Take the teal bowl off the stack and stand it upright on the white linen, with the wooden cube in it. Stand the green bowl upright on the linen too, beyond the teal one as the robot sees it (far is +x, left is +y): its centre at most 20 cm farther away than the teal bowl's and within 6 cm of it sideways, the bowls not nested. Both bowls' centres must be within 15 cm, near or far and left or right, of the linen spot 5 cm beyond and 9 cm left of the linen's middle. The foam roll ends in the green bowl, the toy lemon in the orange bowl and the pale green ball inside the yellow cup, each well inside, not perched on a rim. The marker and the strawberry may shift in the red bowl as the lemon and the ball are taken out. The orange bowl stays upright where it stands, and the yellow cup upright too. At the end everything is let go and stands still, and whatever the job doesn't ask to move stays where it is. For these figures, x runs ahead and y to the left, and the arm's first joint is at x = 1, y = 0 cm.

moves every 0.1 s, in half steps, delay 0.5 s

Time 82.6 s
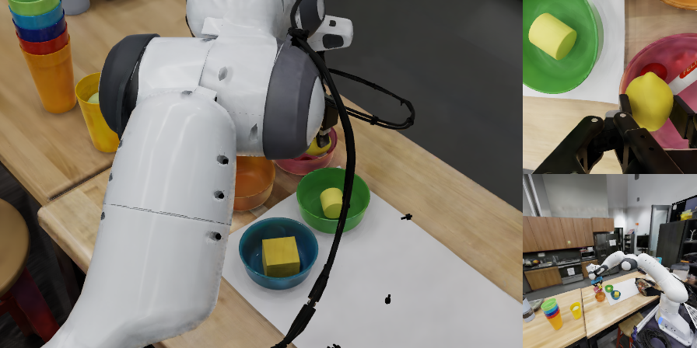C546 R526725491519596478441529576041e492619393

R400472433512500521490
R424496443509500518490
R430520445509502516490
R430536449511502516490
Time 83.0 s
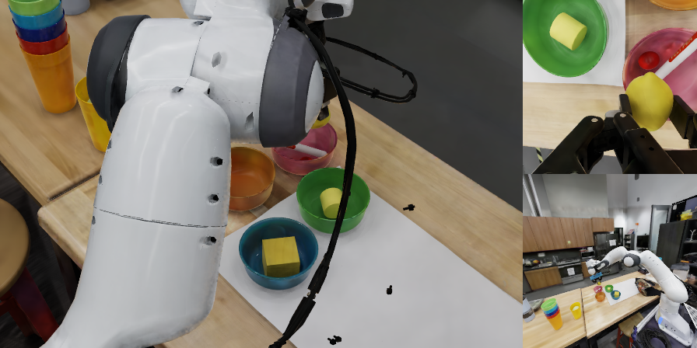C546 R523708490517597484441524577041e491610388

R422546449513504517490
R437536456509504516490
R442542459508504513490
R446550465510504514490
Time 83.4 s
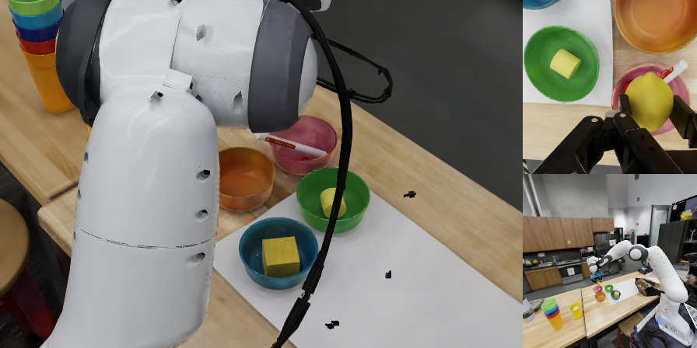C546 R512704485512599489438517577041e488599380

R446562467510504514490
R457552471508504513490
R473552480505504510490
R485548489504504508490
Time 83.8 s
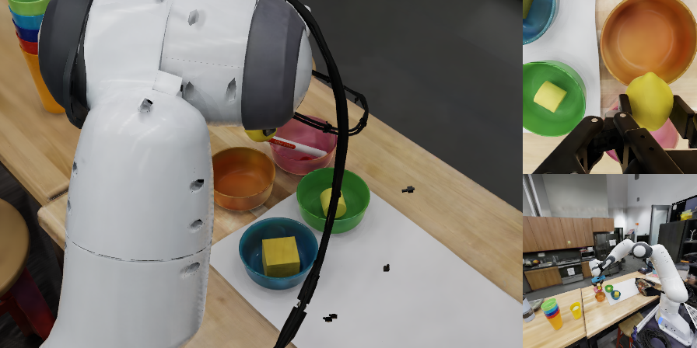C546 R501711479507600494437509577041e487595375

R492546497504504508490
R495548503504506508490
R496546505502506507490
R497534508502506507490
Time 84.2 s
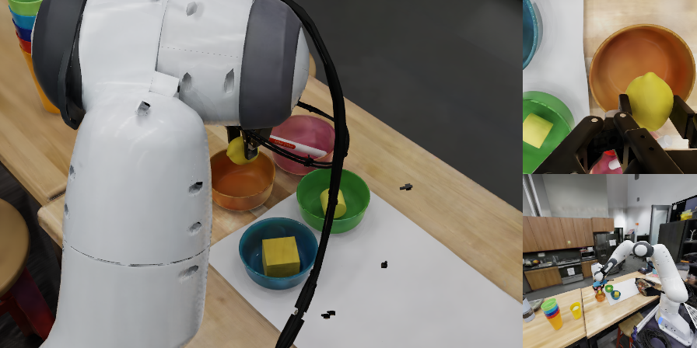C546 R495720475504600498437504577041e486594375

R499530508500504506490
R501526509500504506490
R503526509501504504490
R503528511503504505490
